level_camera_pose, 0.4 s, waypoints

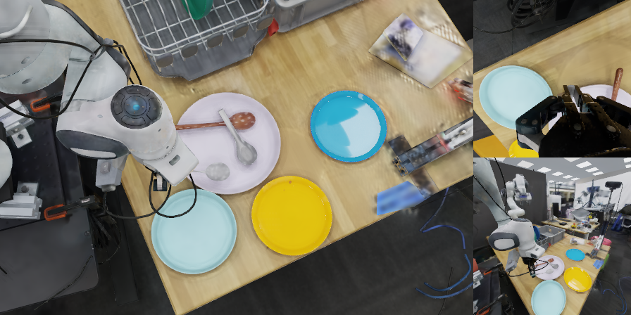R -147 995 274, 0 100 0, -2 0 100, 15. Camera 1073, 0 96 29, 100 0 0
R463749318500600500498500600015

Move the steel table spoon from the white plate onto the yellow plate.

R462746318500600500499500600000
